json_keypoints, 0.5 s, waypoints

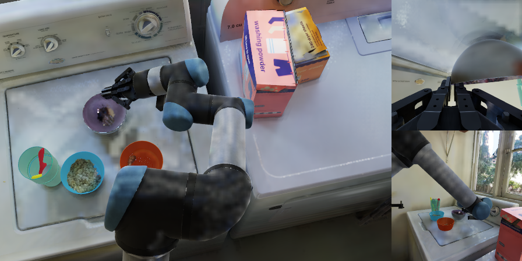R 754 122 80, 18 87 -46, -96 26 10, 5. Camera 151 -12 1274, 35 -7 -94, -19 -98 0
{"arm": {"points": [732.0, 18.2, 135.2, 766.1, 119.1, 78.6, 741.8, 125.5, 81.1]}}

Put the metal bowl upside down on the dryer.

{"arm": {"points": [720.2, 11.7, 203.5, 751.9, 110.2, 141.8, 732.4, 115.2, 143.0]}}
